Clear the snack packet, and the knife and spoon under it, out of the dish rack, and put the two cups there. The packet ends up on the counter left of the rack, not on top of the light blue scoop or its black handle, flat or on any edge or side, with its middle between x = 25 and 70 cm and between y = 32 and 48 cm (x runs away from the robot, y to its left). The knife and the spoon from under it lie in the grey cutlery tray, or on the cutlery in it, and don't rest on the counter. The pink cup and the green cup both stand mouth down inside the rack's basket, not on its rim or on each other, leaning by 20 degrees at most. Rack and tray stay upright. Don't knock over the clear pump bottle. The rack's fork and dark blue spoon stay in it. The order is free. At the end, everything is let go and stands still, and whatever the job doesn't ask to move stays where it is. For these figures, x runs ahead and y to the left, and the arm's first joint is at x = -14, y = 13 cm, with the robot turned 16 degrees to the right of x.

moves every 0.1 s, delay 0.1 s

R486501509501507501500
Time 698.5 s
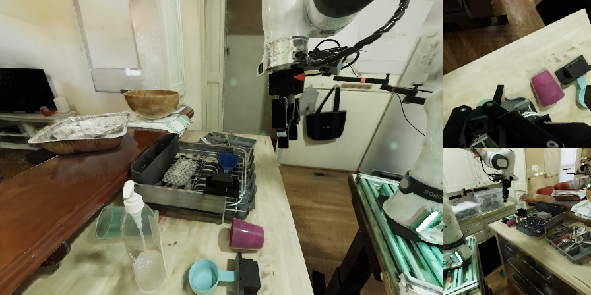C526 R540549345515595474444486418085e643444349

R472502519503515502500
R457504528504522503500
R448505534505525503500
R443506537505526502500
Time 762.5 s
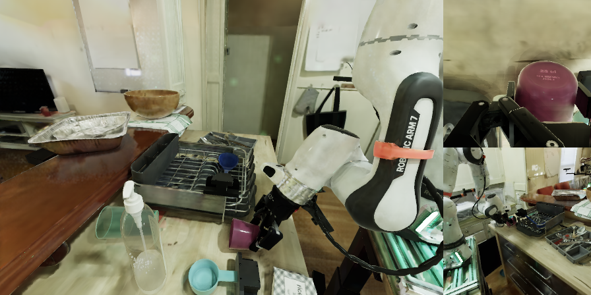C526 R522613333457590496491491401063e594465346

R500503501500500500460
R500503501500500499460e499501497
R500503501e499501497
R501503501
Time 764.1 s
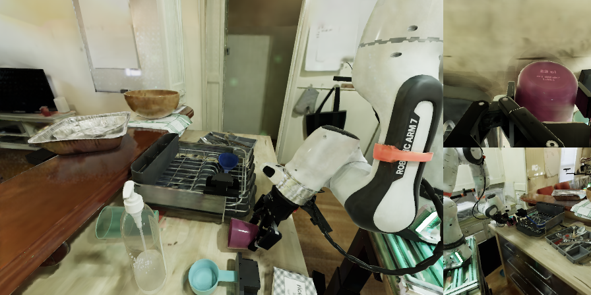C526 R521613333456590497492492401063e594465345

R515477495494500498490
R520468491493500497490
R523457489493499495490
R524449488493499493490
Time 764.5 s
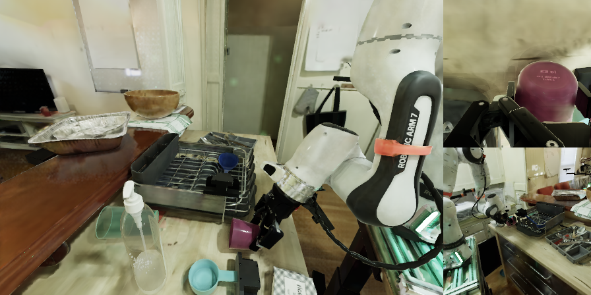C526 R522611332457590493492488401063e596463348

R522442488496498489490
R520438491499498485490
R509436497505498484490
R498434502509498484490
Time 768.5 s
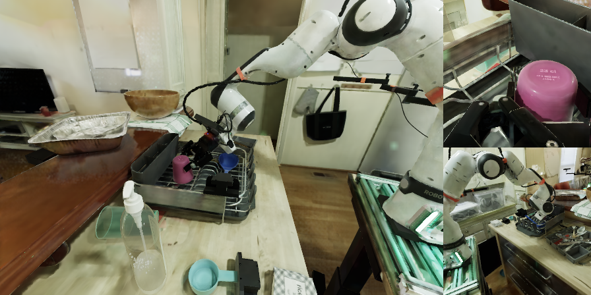C526 R462589387428541444438499578063e590484390

R492494498
R493494498
R494494498
R494494498
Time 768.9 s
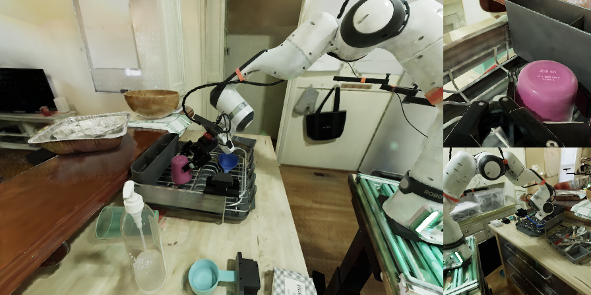C526 R461590387428541444438499579063e590485390

R495494498
R495494498
R495494498
R496494498
R497494499
R499494500
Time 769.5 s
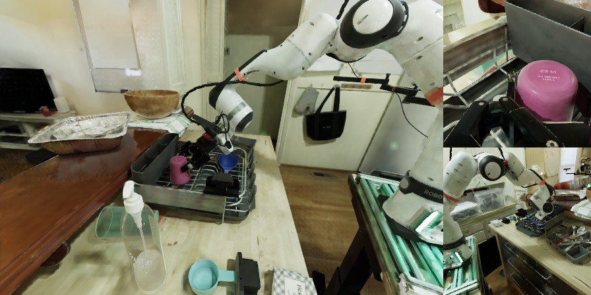C526 R460589386428541444438499579063e590485390

R500495501
R501496502
R501497501
R502497500
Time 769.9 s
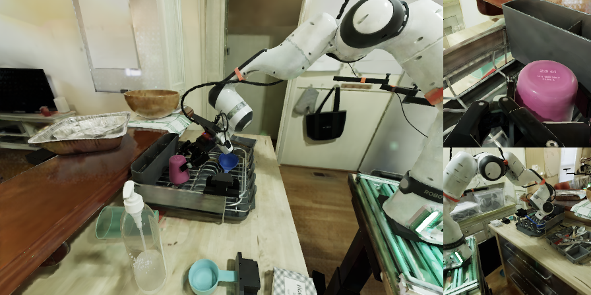C526 R460589387427540444439499579063e590485390

R502497499
R502498499
R502498499
R502498499500500500522
R502498499500500500522
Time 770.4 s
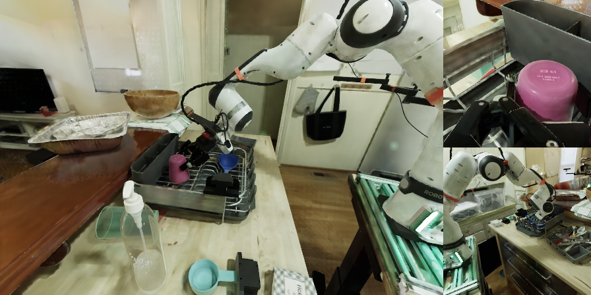C526 R460588387427540444439499579063e590485390

R502498499500500500522
R502499499500500500516
R502500499500500500507
R503501498
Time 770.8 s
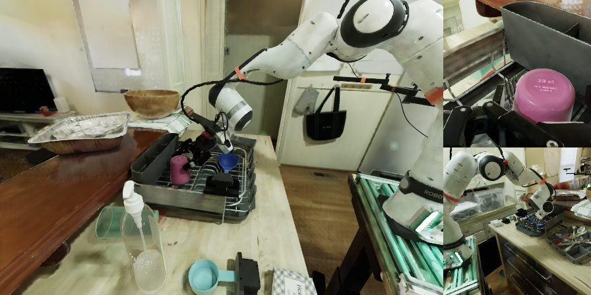C526 R459588387427540445439499579085e590485390

R503501498
R503501499
hold
hold
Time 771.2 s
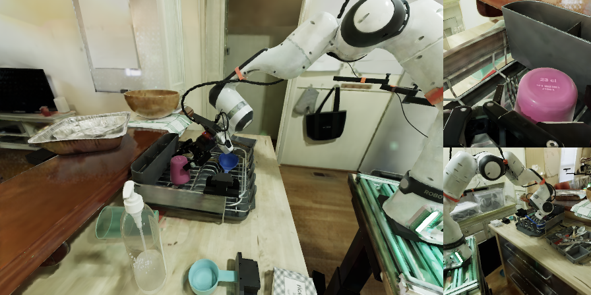C526 R460588387427540444439500580085e590485390

hold
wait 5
R511489508
R523477517501499500500
R527470514506492502500
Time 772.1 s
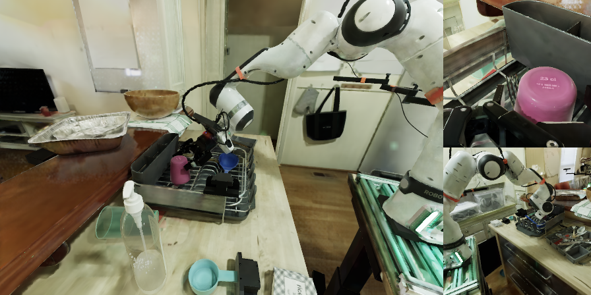C526 R461587388427540445440499580085e591483390

R529467508510485504500
R521471493516477505500
R514477482519473506500
R505482474522470507500
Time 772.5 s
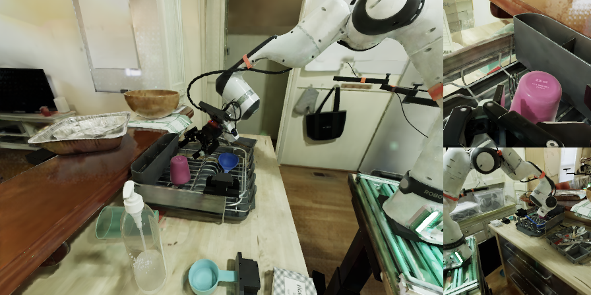C526 R467578391432542440430488571085e596477390

R499485471523469507500
R492487472524468508500
R489489473524468508500
R487490475524468508500
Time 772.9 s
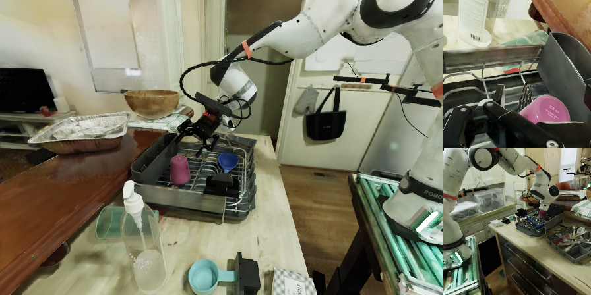C526 R468572382448552432415469542085e595475386

R486491476524468509500
R486492477524468509500
R486492478524468509500
R487492480524468508500
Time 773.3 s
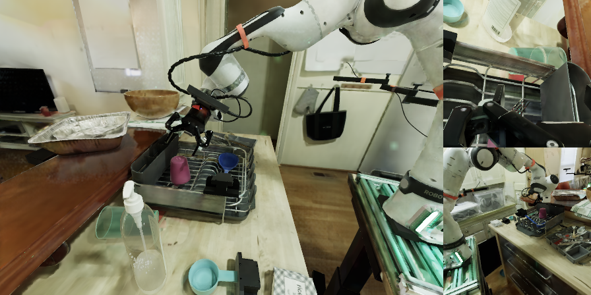C526 R466568372464564432411454505085e592475381

R487492481524468508500
R486492482524468508500
R485493482524469508500
R484495482525469508500
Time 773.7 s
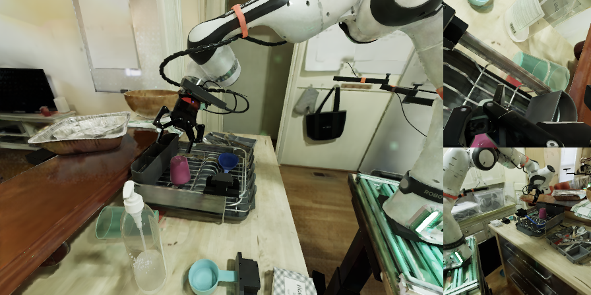C526 R464563364477576439420450467085e590475375

R483497482525469509500
R483499482525468509500
R483500482525468508500
R483501482525468508500
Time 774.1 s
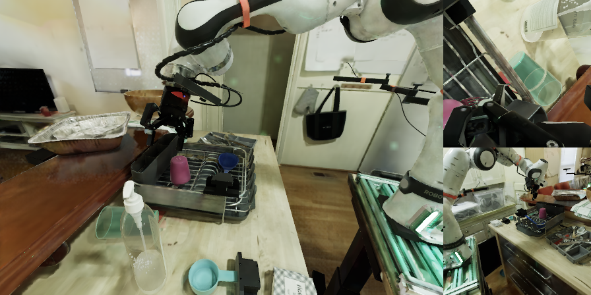C526 R462560356486587453441455433085e587475369

R482502483525469508500
R482504483525469508500
R482506483525469509500
R481508484525469509500
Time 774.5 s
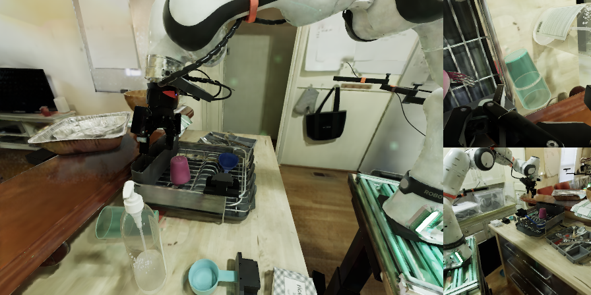C526 R460559349490595471469469410085e585475362

R480509484525469510500
R480508487524471510500
R482508489522474509500
R485507495515482507500
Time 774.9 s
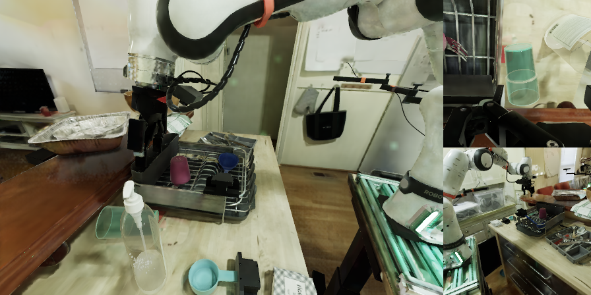C526 R457559342488599489500489401085e585475355

R488507501510490505500
R490505506506495503500
R491504509505497503500
R491504507504498502500
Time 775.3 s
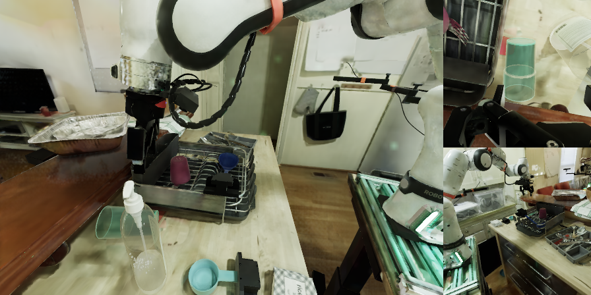C526 R456560340486599495511497401085e584475353

R492504505504498502500
R493504502503499502500
R494504500
R495503499
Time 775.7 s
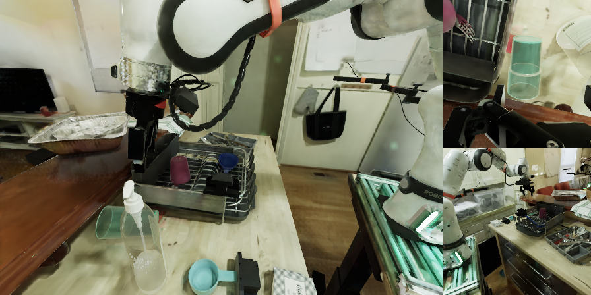C526 R455561342484599498513500401085e584476352

R497501500
R498499500
R498498501
R498498500
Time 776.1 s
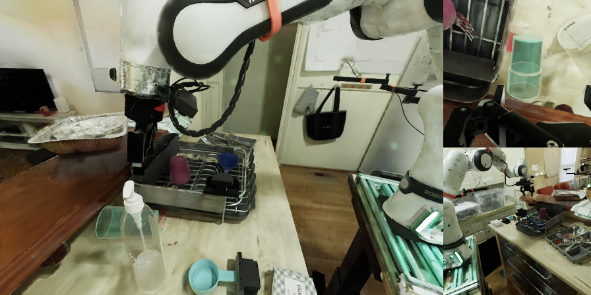C526 R455562341483599499513501401085e584476352

R498498500
hold
hold
hold
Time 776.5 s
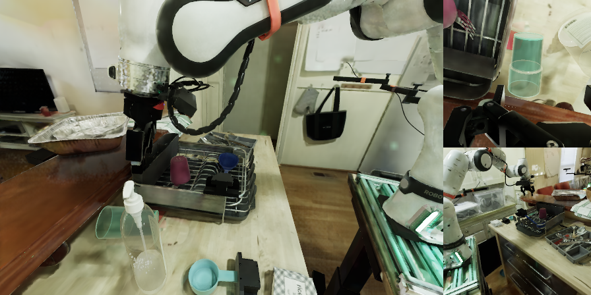C526 R454561341483598499513501401085e584476352

hold
hold
hold
R502500499
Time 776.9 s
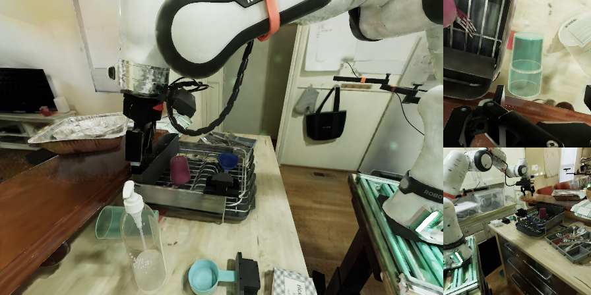C526 R454561342483598499513501401085e583477352

R502500499
R502500499
R502500499
R502500499
R496513501502501499460
R490527502505502499460
R483539504507502499460
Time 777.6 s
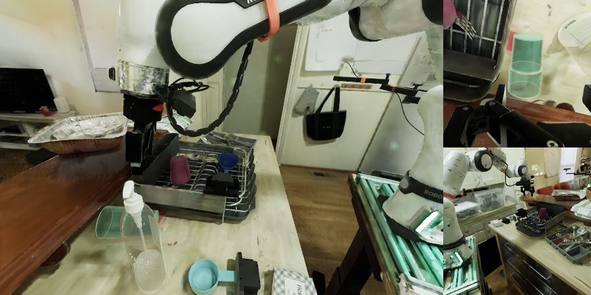C526 R454562341483599499512501401077e583478352

R478547505509502500460
R476547505509502501460
R474546506509503501460
R472544506509503502460
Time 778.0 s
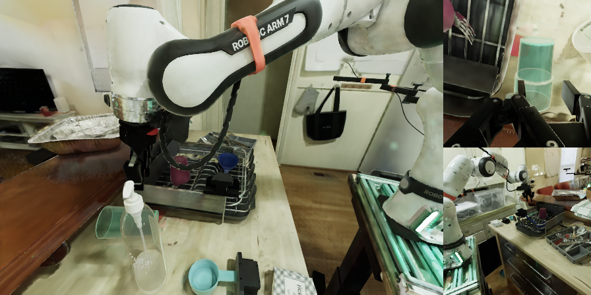C526 R451575342486599507510508401038e577486349

R473538506508503502467
R475538507507502502476
R477538507507502502486
R482535507505501501500
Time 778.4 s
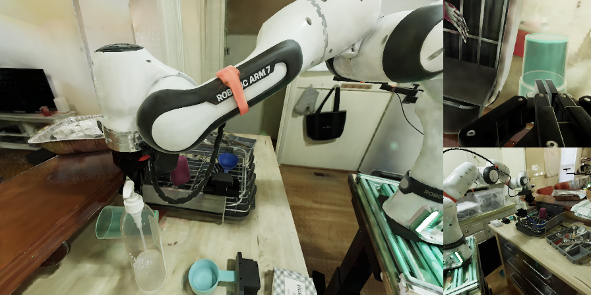C526 R445588343486598514507515401002e572498346

R486533506504500501500
R490527505
R492522505
R493512504
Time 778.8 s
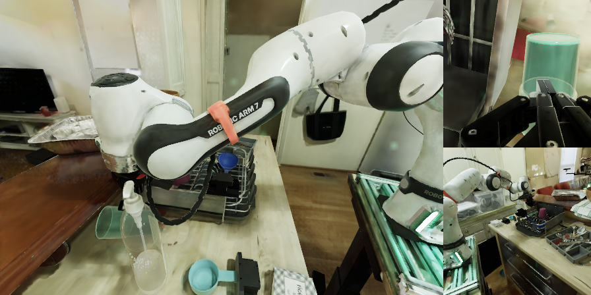C526 R443598344486598517507518402000e569508345

R494506503
R496507503
R498507503
R499507497495500500500
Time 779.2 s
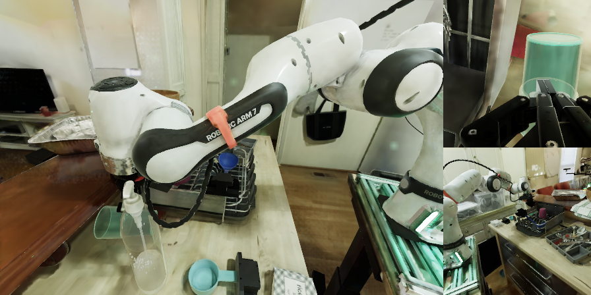C526 R442599344485597518506519402000e569510345

R500507491488499500500
R501507485482499499500
R501507481478498499500
R502506479476496499500
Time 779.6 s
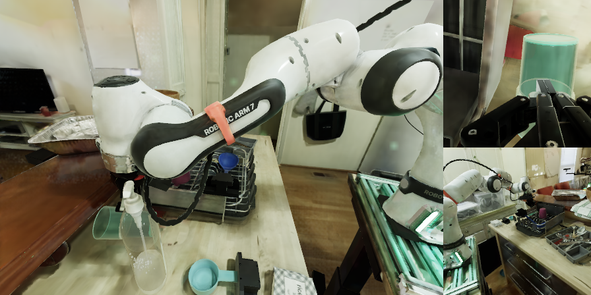C526 R442599342486599510505511401000e569511346

R503506477476496499500
R503506475476496499500
R504505474476496500500
R504504475476496500500
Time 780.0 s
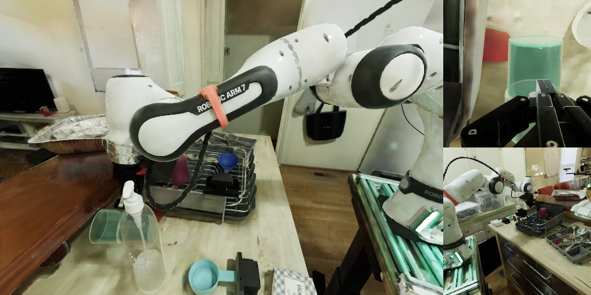C526 R442599336488599488506489401000e569511352

R505504476476496500500
R504505482483496500500
R504505488489497500500
R503504492494497500500
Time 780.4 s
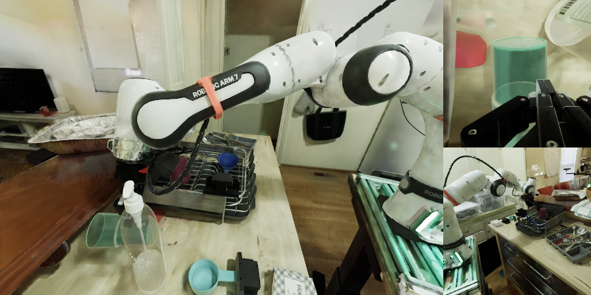C526 R443599331488595470507470405000e568512356

R503504493496497500500
R503492495497497500500
R502480497498497501500
R501479499
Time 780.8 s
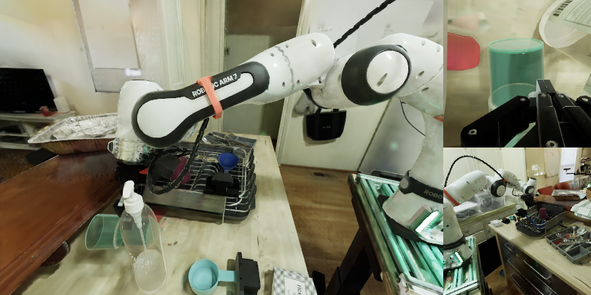C526 R443599330489594467508468406000e568513356

R501480499
R498484501502498501540
R495490503506499502540
R492493505509499503540
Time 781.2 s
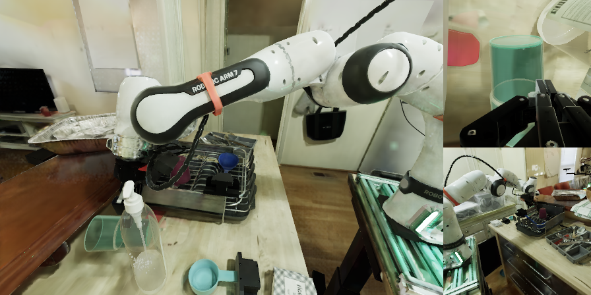C526 R443597330488594467509468406006e569512356

R490496506511499504540
R489497505511500504540
R487497505511501504540
R485498506511502505540
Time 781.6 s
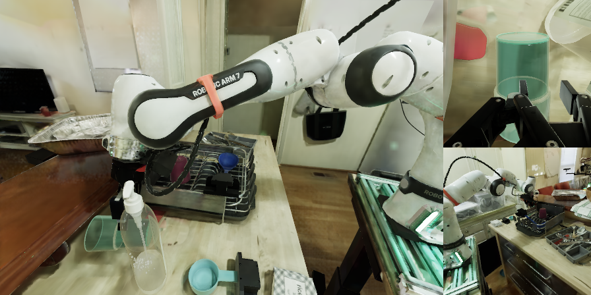C526 R442597331488596474511475404039e568512354

R484499507511502505536
R486499505508502504527
R487497504505502504518
R490496504503501503509
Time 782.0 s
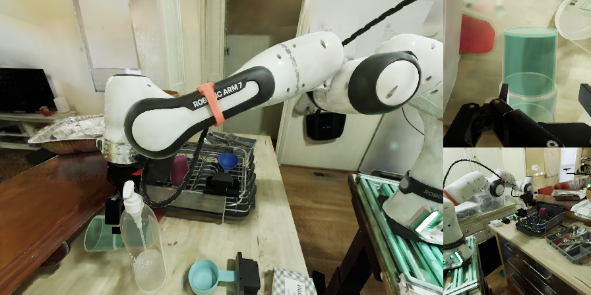C526 R440598331486597483512484402080e568514351

R492495505502501503500
R493494505502501502500
R494494504502501502500
R495495502
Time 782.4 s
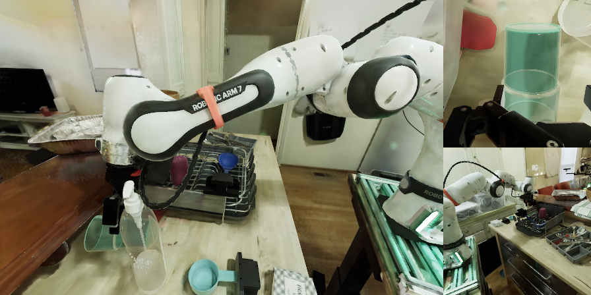C526 R439598332484597484511485402085e568516350

R497497500
hold
hold
hold
